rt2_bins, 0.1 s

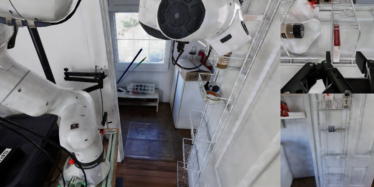R 514 86 639, 74 68 -4, 3 3 100, 49. Camera 185 -378 661, 6 84 -53, 100 -7 1

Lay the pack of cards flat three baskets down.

0 130 127 128 131 126 128 116
